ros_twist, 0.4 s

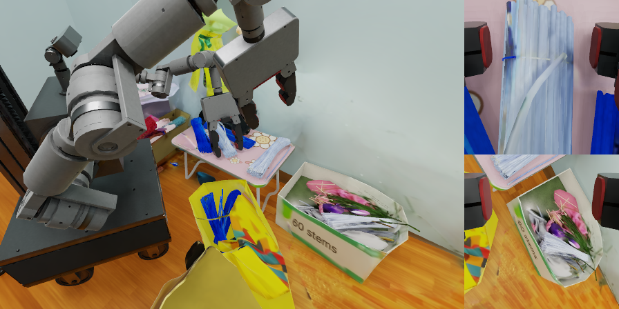R 555 -288 782, 41 37 -84, 90 1 44, 106. L 550 66 365, 4 -35 -94, -100 -6 -2, 106. Camera 226 -847 1138, 27 72 -64, 94 -35 0

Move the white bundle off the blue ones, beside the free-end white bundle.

right_twist: {linear: {x: 0.000, y: 0.000, z: 0.000}, angular: {x: 0.00, y: 0.00, z: 0.00}}
right_gripper: {position: 0.106}
left_twist: {linear: {x: -0.001, y: 0.000, z: 0.000}, angular: {x: 0.00, y: 0.00, z: 0.00}}
left_gripper: {position: 0.106}
